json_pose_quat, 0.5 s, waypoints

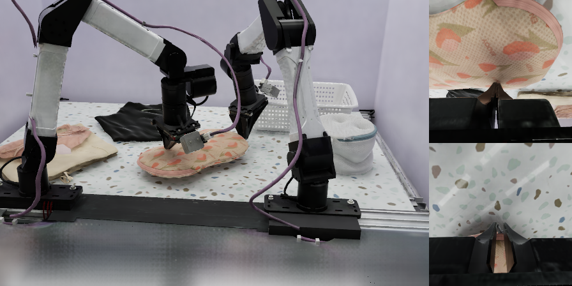R 371 -151 41, 23 -20 -95, -61 -79 2, 14. L 199 37 68, 17 1 -99, -67 74 -11, 0. Camera -948 -181 547, 92 8 -37, 9 -100 1
{"right": {"position": [0.371, -0.151, 0.041], "rotation": [0.059, 0.935, -0.318, 0.143], "gripper": 0.014}, "left": {"position": [0.199, 0.037, 0.068], "rotation": [0.081, -0.361, 0.929, -0.026], "gripper": 0.000}}

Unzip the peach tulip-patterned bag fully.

{"right": {"position": [0.388, -0.095, 0.043], "rotation": [0.023, 0.981, -0.133, 0.137], "gripper": 0.013}, "left": {"position": [0.186, 0.041, 0.057], "rotation": [0.048, -0.357, 0.933, -0.007]}}
